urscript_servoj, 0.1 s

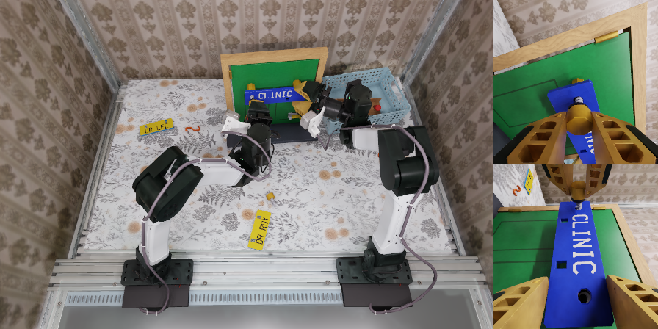R joints 7 113 61 54 -57 -89, 469 -107 218, 45 89 1, 0 -1 100, 58. L joints -49 111 62 51 -53 -73, 431 24 224, 100 9 0, 3 -28 96, 23. Camera -181 22 950, 49 3 -87, 0 -100 -3
servoj([0.1279, 1.9711, 1.0675, 0.9366, -0.9863, -1.5468]) # right
rq_move(96) # right
servoj([-0.8624, 1.9450, 1.0792, 0.8820, -0.9336, -1.2770]) # left
rq_move(191) # left

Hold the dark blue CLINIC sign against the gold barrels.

servoj([0.1271, 1.9699, 1.0661, 0.9338, -0.9941, -1.5471]) # right
rq_move(208) # right
servoj([-0.8554, 1.9525, 1.1025, 0.8694, -0.9257, -1.0085]) # left
rq_move(255) # left
